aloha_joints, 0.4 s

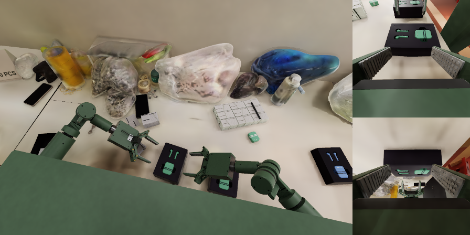R joints 102 -88 41 89 42 -56 -43, 346 10 68, 8 76 -65, -99 11 0, 85. L joints -86 -85 104 -103 -53 89 78, 364 171 67, -8 -76 -64, -99 11 0, 85. Torso joints 270. Base. Head 12 58. Camera 116 12 828, 52 11 -85, 20 -98 0
[-1.494, -1.491, 1.813, -1.806, -0.918, 1.552, 1.369, 1.00, 1.782, -1.534, 0.717, 1.557, 0.735, -0.972, -0.747, 1.00, 0.270, 0.000, 0.000, 0.000, 0.209, 1.012]

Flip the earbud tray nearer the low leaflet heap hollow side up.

[-1.477, -1.504, 1.823, -1.761, -0.901, 1.510, 1.412, 1.00, 1.768, -1.537, 0.709, 1.504, 0.746, -0.920, -0.789, 1.00, 0.270, 0.000, 0.000, 0.000, 0.207, 1.011]
